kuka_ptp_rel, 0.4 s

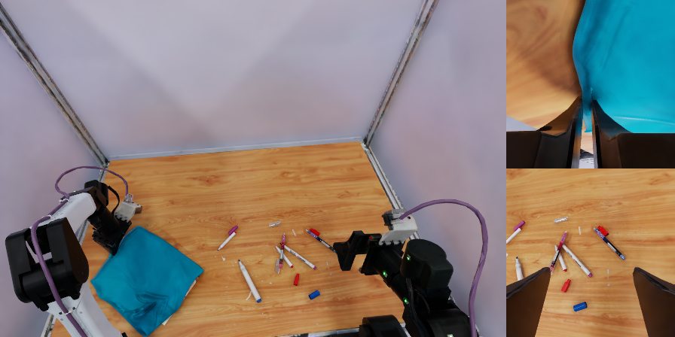R joints 0 21 40 -43 -9 11, 194 -271 215, 90 16 -41, 6 -97 -25, 87. L joints 16 118 83 -55 -1 45, 330 427 18, -1 1 -100, -48 -88 0, 9. Camera -46 -12 830, 64 -4 -77, -9 -100 -2

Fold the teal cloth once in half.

L: PTP_REL {A1 -0.59, A2 -3.88, A3 5.14, A4 -9.00, A5 -0.07, A6 -0.48}
L: GRIP(0.0)
